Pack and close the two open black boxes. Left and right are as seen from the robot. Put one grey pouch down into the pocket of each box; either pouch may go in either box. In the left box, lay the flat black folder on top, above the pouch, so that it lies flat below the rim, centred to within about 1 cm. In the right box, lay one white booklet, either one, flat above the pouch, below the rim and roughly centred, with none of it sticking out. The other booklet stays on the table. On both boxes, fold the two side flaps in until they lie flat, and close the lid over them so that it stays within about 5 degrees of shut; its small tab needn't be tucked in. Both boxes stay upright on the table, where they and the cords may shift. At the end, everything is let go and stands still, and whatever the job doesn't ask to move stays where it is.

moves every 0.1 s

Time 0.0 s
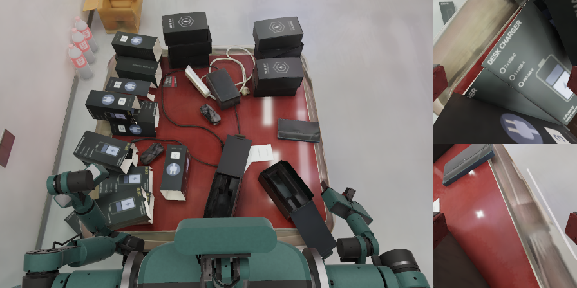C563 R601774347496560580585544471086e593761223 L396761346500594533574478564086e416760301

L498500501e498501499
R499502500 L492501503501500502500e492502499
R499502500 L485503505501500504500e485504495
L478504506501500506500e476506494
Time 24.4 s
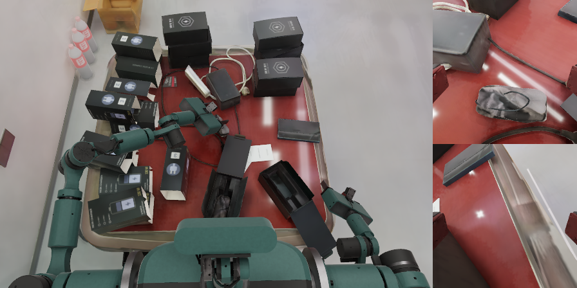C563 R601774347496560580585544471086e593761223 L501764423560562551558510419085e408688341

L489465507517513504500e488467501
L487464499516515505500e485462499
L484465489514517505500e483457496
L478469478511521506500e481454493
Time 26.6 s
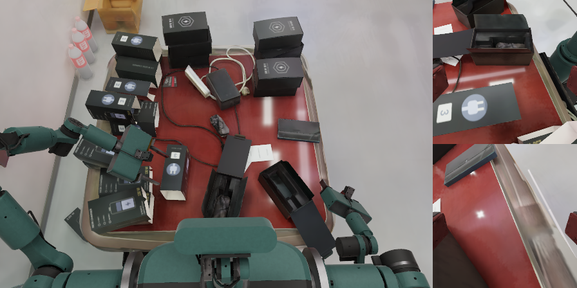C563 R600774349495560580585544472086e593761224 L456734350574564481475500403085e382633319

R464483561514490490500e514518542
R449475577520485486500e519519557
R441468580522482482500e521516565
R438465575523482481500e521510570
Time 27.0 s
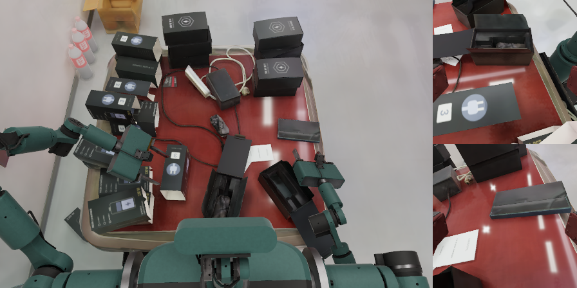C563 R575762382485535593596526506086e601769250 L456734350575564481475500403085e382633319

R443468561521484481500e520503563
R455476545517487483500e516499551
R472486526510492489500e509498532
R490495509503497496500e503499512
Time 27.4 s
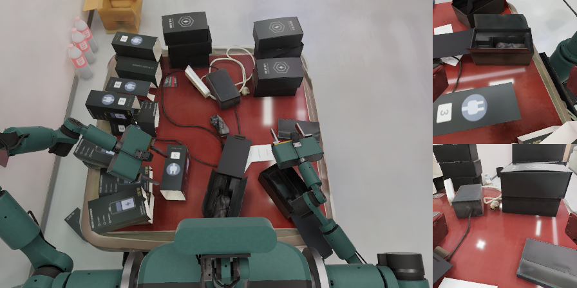C563 R559754398475519595597503525086e607769269 L456734350575564481475500403085e382633319

R499498502
hold
hold
hold
R495503502e496500502
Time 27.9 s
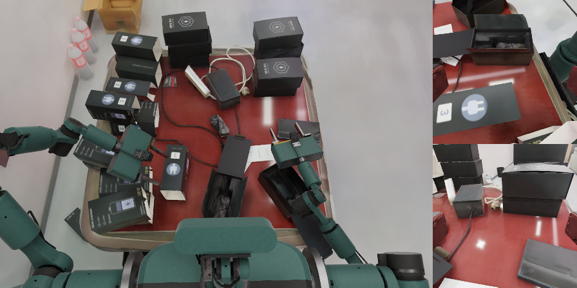C563 R558754399475519595597503525086e606769270 L456734350575564481475500403085e382633319

R483510509497498501500e492499512
R467518516492496502500e487497526
R451522522489494503500e481494539
R440525525487493502500e476489547
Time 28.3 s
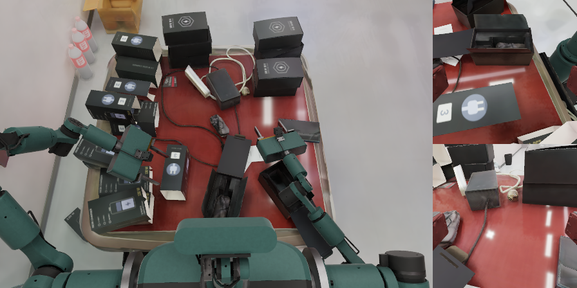C563 R542763406468531590595509531086e600766282 L456734350575564481475500403085e382633319

R433525525485492500500e473483553
R432524523484492498500e470476556
R435518521485493495500e469469557
R444513518485494492500e468462554
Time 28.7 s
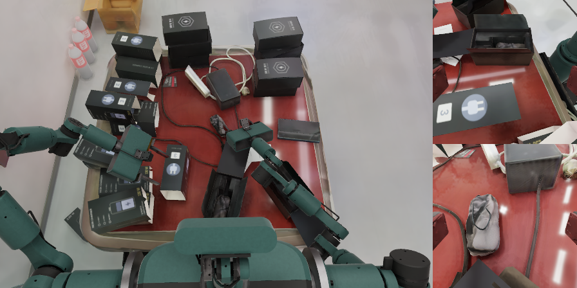C563 R513773415461553575591513539086e587755305 L456734350575564481475500403085e382633319

R456507515486496491500e468458548
R469501514488498490500e470455542
R480493513491500490500e473455534
R490491511492502490500e476458526
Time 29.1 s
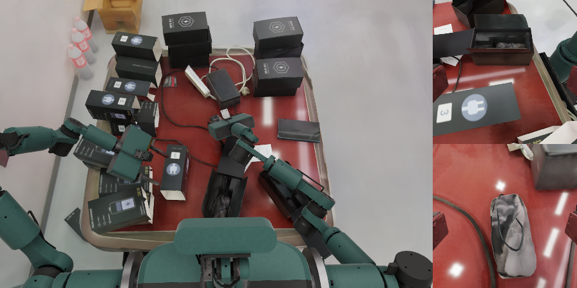C563 R501775419467569564592507540086e576739321 L456734350575564481475500403085e382633319

R497490508493503491500e479464519
R499488506496503494500e485473512
R500491505499502497500e492485506
R500496502e497495502
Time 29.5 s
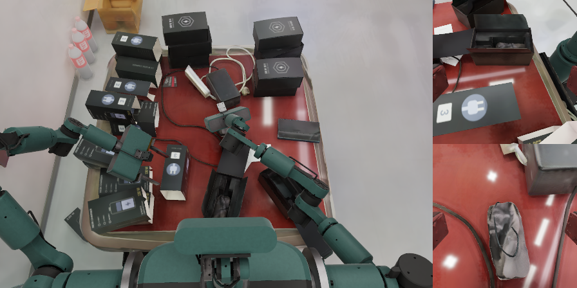C563 R501771422476576561593500536086e569728327 L456734350575564481475500403085e382633319

hold
hold
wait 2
R499506501500497500481
R499512502500494500481
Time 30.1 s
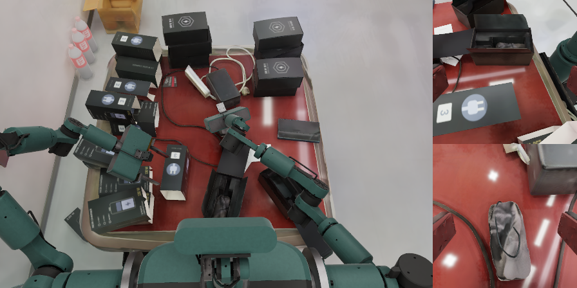C563 R500772422475576560592500539072e569728327 L456734350575564481475500403085e382633319

R499514502500493500493
R499513503499493500500
R499513503499494500500
R500510502500496500500
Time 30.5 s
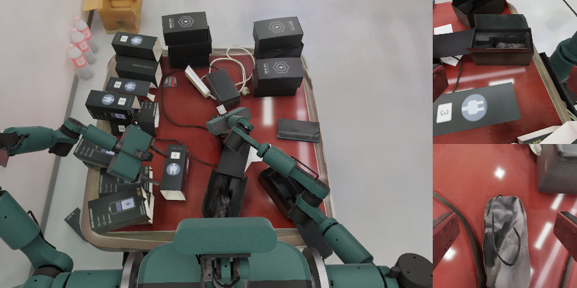C563 R500778424469576557588500548068e569728326 L456734350575564481475500403085e382633319

R499510501
R499513500
R500514500500499500500
R500514500
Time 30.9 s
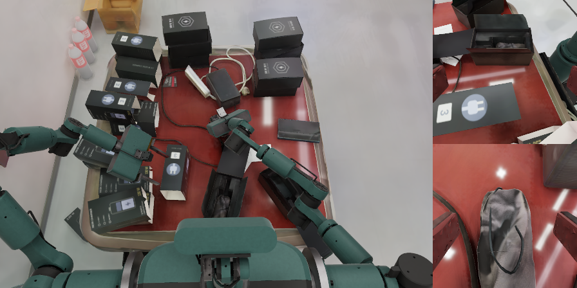C563 R500783424468576556587500549068e568729326 L456734350575564481475500403085e382633319

R500514500
R499513500500499500500
R499513500
R499511500
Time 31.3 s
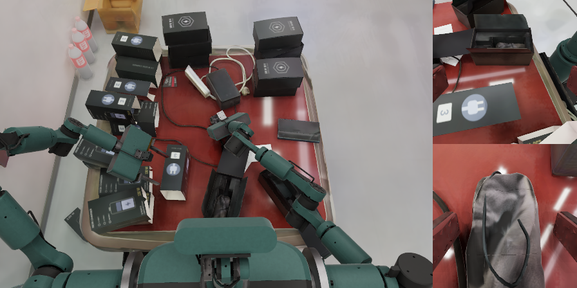C563 R500789424468576556587500549068e567730324 L456734350575564481475500403085e382633319

R499504500
hold
R500500500500499500460
R500500500500499500460
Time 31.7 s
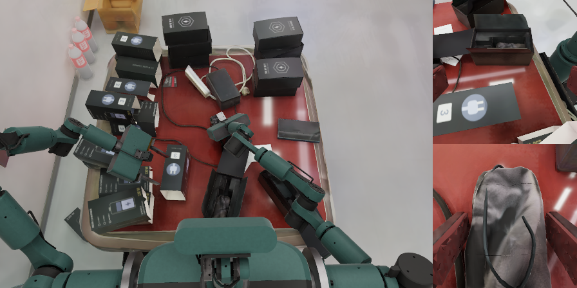C563 R500790424468576556586500550046e566730324 L456734350575564481475500403085e382633319

R500500500500500500460
R500500500500500500461
R500500500500500500461
R500500500500500500461
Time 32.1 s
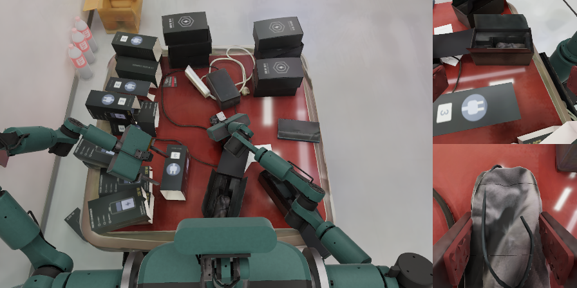C563 R499790424468576556587500550039e566730324 L456734350575564481475500403085e382633319

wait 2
R500494500
R500488500
R501486501
R501486501e510496507
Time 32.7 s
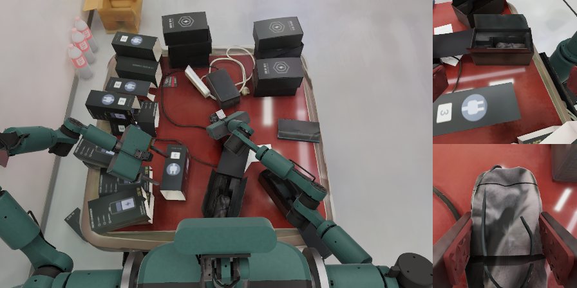C563 R499785424467576556586501550039e568729325 L456734350575564481475500403085e382633319

R500487500e510495507
R501487500
R501486500
R500486501
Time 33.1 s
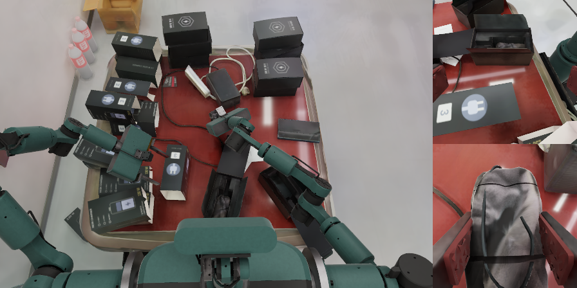C563 R499779424467576556586500551039e571727328 L456734350575564481475500403085e382633319

R500486501
R500486500
R500492500
hold
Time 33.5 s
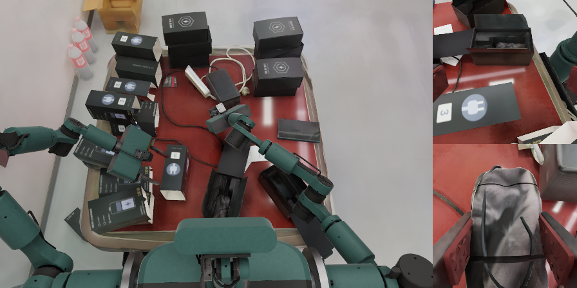C563 R499775424467576556586500551039e572726329 L456734350575564481475500403085e382633319

hold
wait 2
R501500500e502501500
R503498499e506502501
R505496496499500502490e511503502
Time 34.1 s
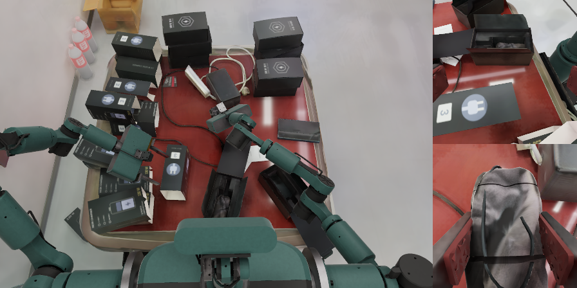C563 R500774423467576556586501550039e573726329 L456734350575564481475500403085e382633319

R507493494e515504503
R510492492498501502490e518504503
R512490490497501502490e522505503
R515489487498500502490e526505503
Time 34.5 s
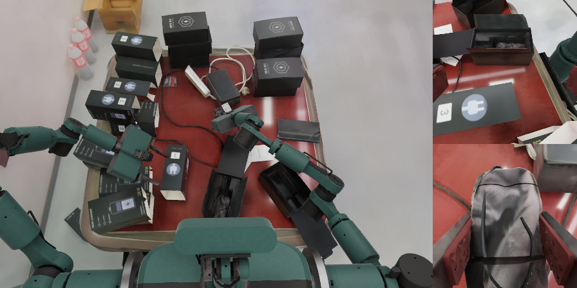C563 R504770419465577554587505550039e582728331 L456734350575564481475500403085e382633319

R518488483498500502490e531507502
R522488479497501502490e532506501
R524488475497500501490e534506500
R526489471497500500490e536505498
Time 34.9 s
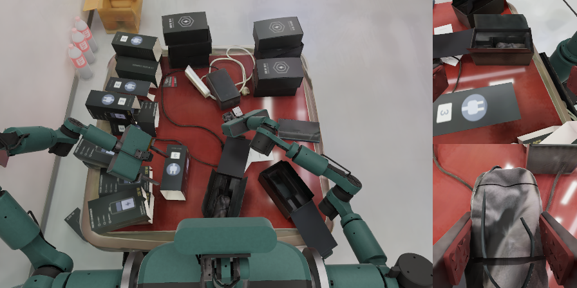C563 R512765411463578551587509549039e594731331 L456734350575564481475500403085e382633319

R528489467497500500490e537504496
R529489463498499499490e538504494
R532491461498499498490e538503493
R533492459498499497490e537502491
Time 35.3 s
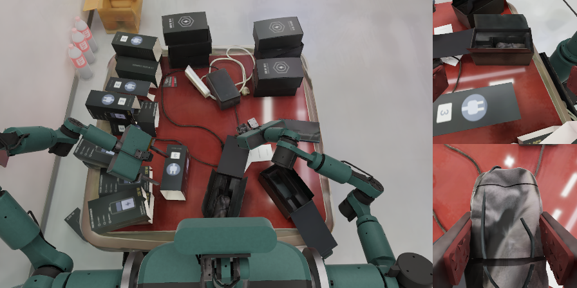C563 R527760393464581547586510549039e612732329 L456734350575564481475500403086e382633319

R534493458498499497490e536501490
R534495458498498496490e534500489
R534496458499498496490e532499488
R532497459499499496490e530499488
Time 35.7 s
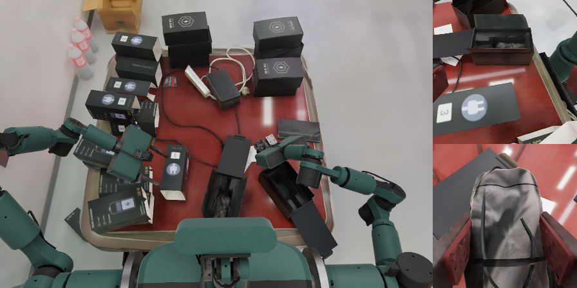C563 R541757375467583544586506551039e626732324 L456734350575564481475500403086e382633319

R530498462499499495490e525498489
R527498467499499496490e522497490
R523498471500499497490e519497490
R519498476500499497490e515498492
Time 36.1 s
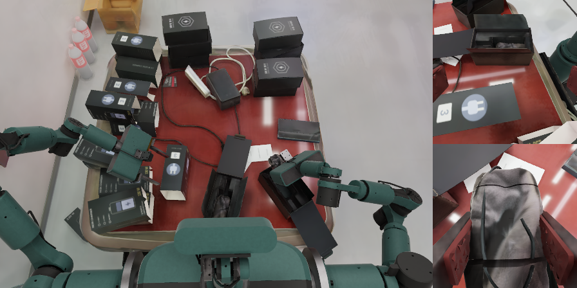C563 R551756362471585544585502552039e635732320 L456734350575564481475500403086e382633319

R514500483e510498495
R508500491500500498490e506499497
R503500497e501499500
hold
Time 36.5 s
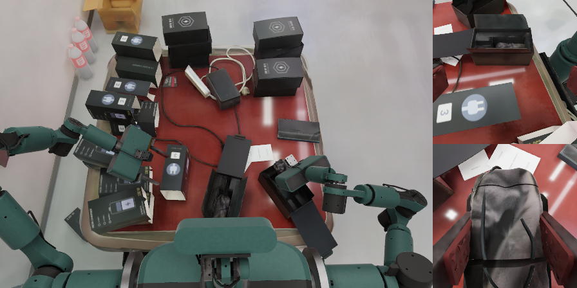C563 R556757358474586543585500552039e638731319 L456734350575564481475500403086e382633319

hold
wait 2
R500506499
R499512499
R499514499e495519488
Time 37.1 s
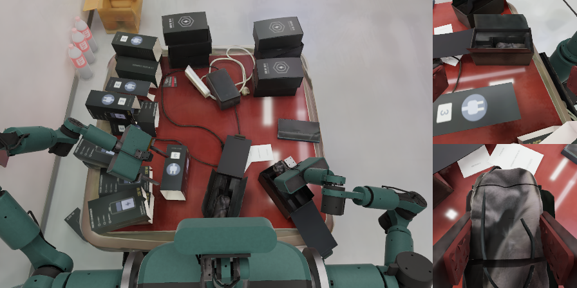C563 R555759357474586543585500552039e638732318 L456734350575564481475500403086e382633319

R499514498e494521486
R499514498
R499514499
R499514498
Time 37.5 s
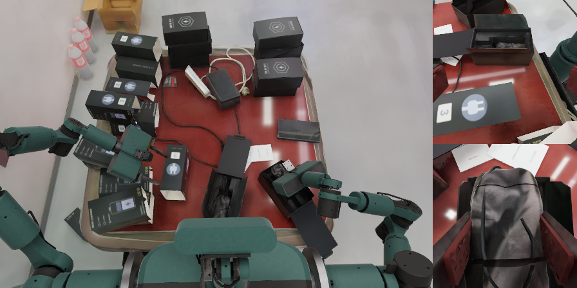C563 R555765357474586543585500552039e637738313 L456734350575564481475500403086e382633319

R499514498
R500508499e498509492
R500508500e499508492
R500512500
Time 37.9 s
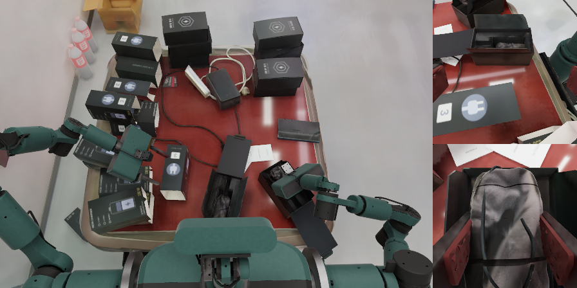C563 R555770356474586543585500552039e637742309 L456734350575564481475500403086e382633319

R500514500
R501514500
R500514500
R500514500
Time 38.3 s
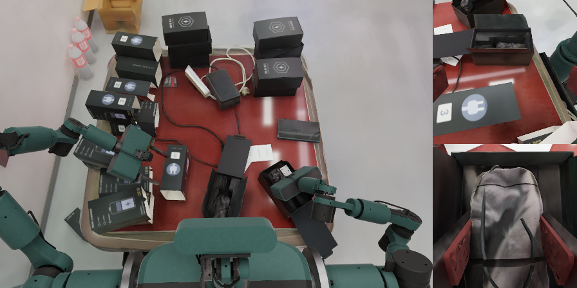C563 R555775356473586543585500552039e638743307 L456734350575564481475500403086e382633319

R501514499
R501514499
R500508500
R500502500500500500518
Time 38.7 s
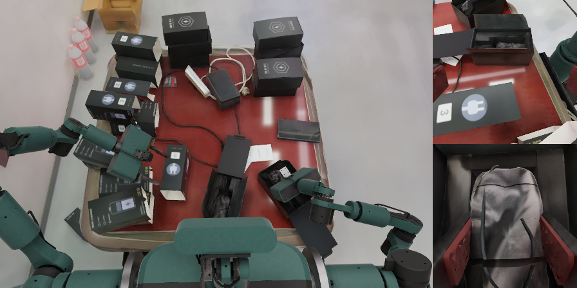C563 R555779357473586544585500552041e639744304 L456734350575564481475500403086e382633319

R500501499500500500518
R500501499499500500514
R501502499
R501502499
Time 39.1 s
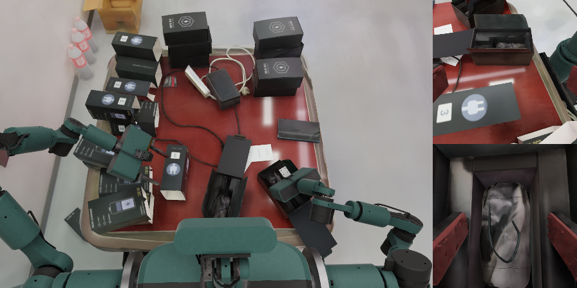C563 R554779357472585544585501552056e639744304 L456734350575564481475500403086e382633319

hold
R501496499
R501490499
R500487499
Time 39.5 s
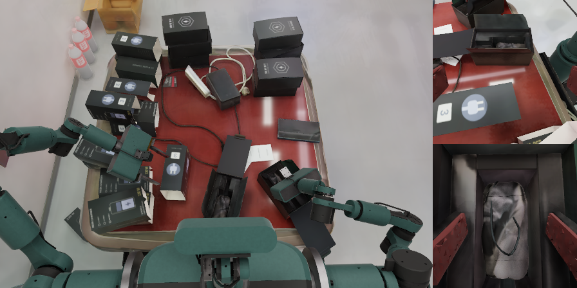C563 R555778356474587543585500552057e639744305 L456734350575564481475500403086e382633319

R499486500
R500486501
R500486500
R500486500
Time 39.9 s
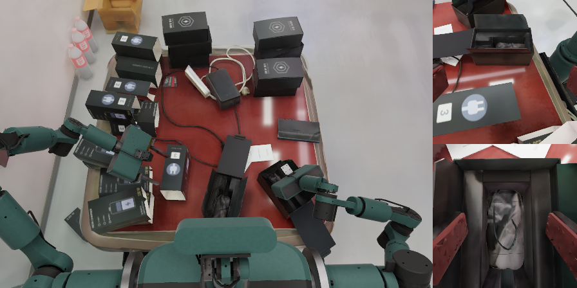C563 R555772356474587543585500552057e638742309 L456734350575564481475500403086e382633319

R500491500
R500496500501500500529
R500499500500500500529
R500500500500500500514
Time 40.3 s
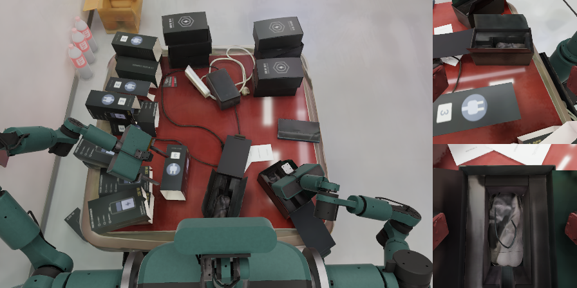C563 R555770356473586543585500552086e637741310 L456734350575564481475500403086e382633319

hold
hold
hold
R500494500
R500488500
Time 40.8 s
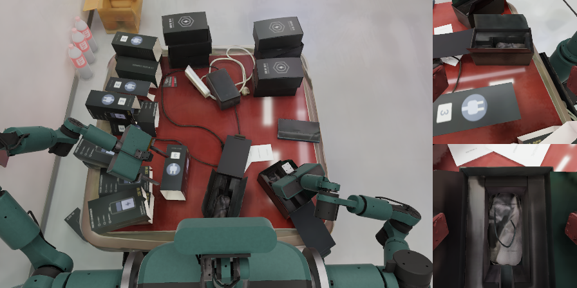C563 R555769356474586543585500552086e637741310 L456734350575564481475500403086e382633319

R499486501
R499486501
R500487500
R499488502500501500500e490502505
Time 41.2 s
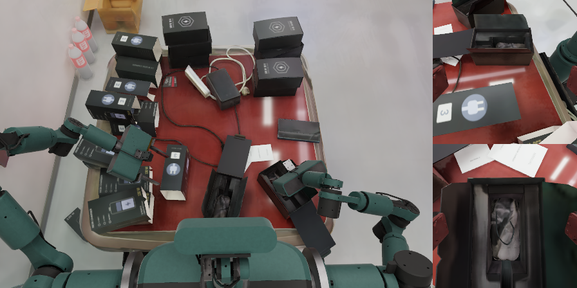C563 R555762357474586543585500552086e635739314 L456734350575564481475500403086e382633319

R499487504499502501500e486504506
R499486504499502501500
R498487503499502500500
R498488503
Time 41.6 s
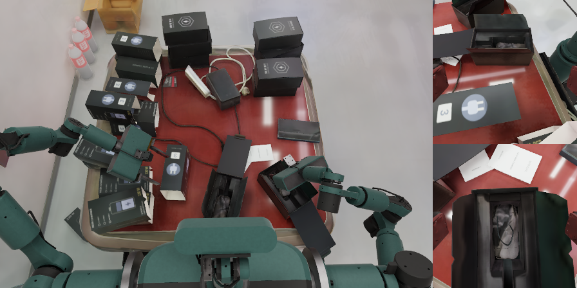C563 R554757358474587543587501550086e631739317 L456734350575564481475500403086e382633319

R499493502e491503502
R500498501e494505499
hold
hold
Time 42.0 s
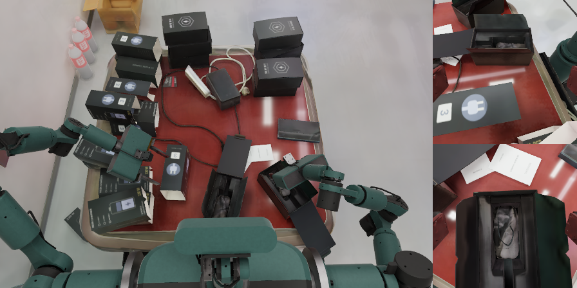C563 R554756358474587542587501549086e628739318 L456734350575564481475500403086e382633319

hold
R499501502500502501500e498501500
R498501508498507502500e495500502
R498502516496512504500e491499506
R497502522495516506500e488499507
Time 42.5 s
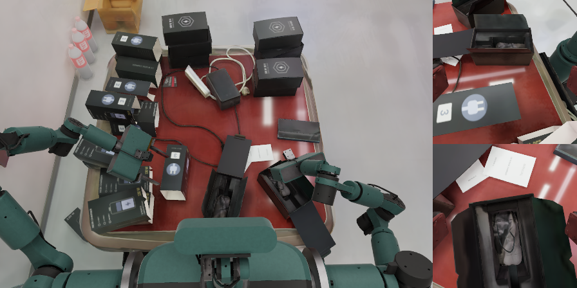C563 R554757363477588542593507537086e625739319 L456734350575564481475500403086e382633319

R496504527493520507500e484498509
R495505531491524508500e481497511
R495507534490528509500e477496512
R495509534489531509500e475495512
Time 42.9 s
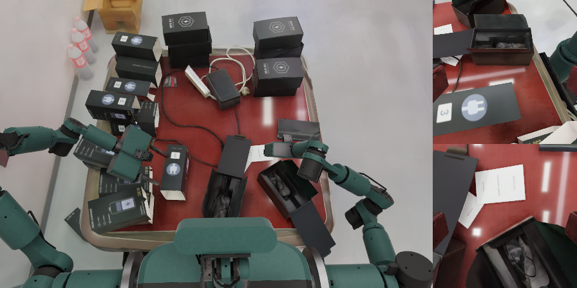C563 R551759377481591537597522495086e617738324 L456734350575564481475500403086e382633319

R494510532488532509500e473494513
R493511529487533509500e472493512
R493515525486534508500e472492511
R492516521486533507500e472492510
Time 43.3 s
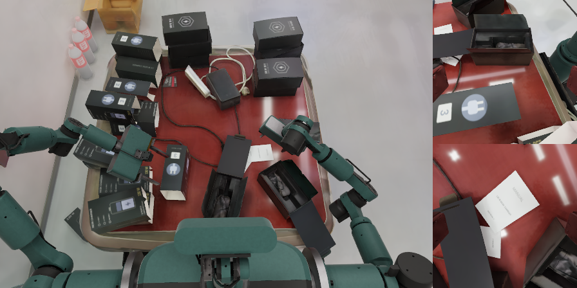C563 R549765389486596526578527443086e605735328 L456734350575564481475500403086e382633319

R493517517486532506500e472492508
R492518512487531505500e473492507
R492518507487529503500e475491506
R492517503487527502500e476491505
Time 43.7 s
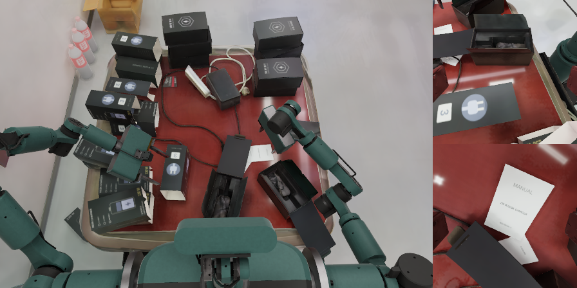C563 R546772394489598513545517412086e595732331 L456734350575564481475500403086e382633319

R493516500489524501500e479492503
R494514497490519500500e482493502
R494511496492515500500e485494502
R496509497495512499500e490496501
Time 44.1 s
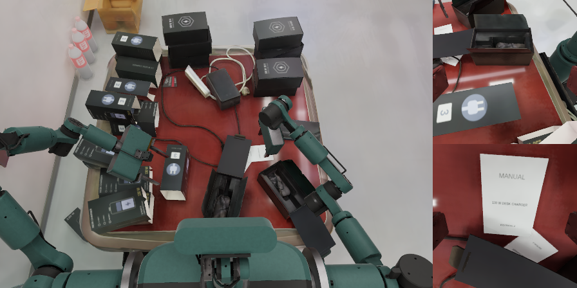C563 R543778393490600501516503401086e586729332 L456734350575564481475500403086e382633319

R498505498497506499500e494498500
Re498499500
hold
hold
